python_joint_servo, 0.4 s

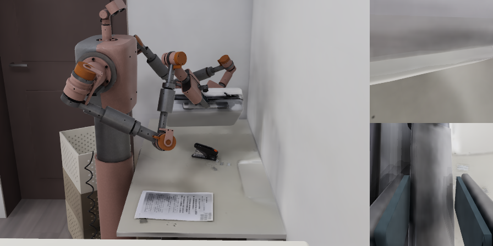R joints 150 -103 -119 -105 25 117 52, 425 6 321, 52 41 -75, 15 -91 -40, 25. L joints -123 -67 108 -90 -90 114 45, 416 290 191, -41 -68 -61, -89 16 42, 78. Camera 518 -1776 879, -10 93 -34, 99 10 0
right.servo_j([2.613, -1.803, -2.070, -1.838, 0.434, 2.050, 0.904])
right.gripper.move(0.025)
left.servo_j([-2.148, -1.165, 1.889, -1.570, -1.577, 1.990, 0.781])
left.gripper.move(0.078)

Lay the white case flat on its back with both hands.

right.servo_j([2.588, -1.775, -2.144, -1.851, 0.460, 1.976, 1.009])
right.gripper.move(0.000)
left.servo_j([-2.170, -1.144, 1.899, -1.549, -1.577, 2.029, 0.798])
